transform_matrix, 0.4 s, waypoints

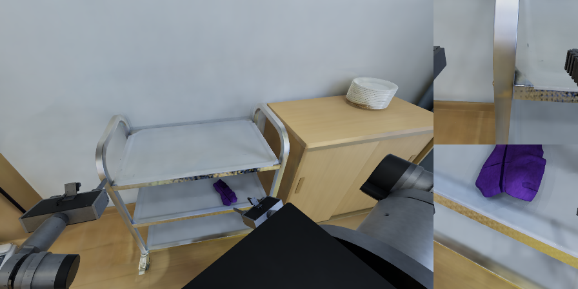R 486 -443 -194, 83 2 -56, 2 -100 0, 85. L 697 54 101, 86 -38 -34, -41 -91 1, 73. Base. Head -37 38. Camera 129 -37 569, 64 -46 -61, -59 -81 -1
right matrix: 0.559 0.017 0.829 0.486 0.007 -1.000 0.017 -0.443 0.829 -0.004 -0.559 -0.194; gripper: 0.085
left matrix: 0.315 -0.405 0.858 0.697 -0.130 -0.914 -0.384 0.054 0.940 0.010 -0.341 0.101; gripper: 0.073
base: 0.000 0.000 0.000
head: -0.643 0.663

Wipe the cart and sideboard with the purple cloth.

done
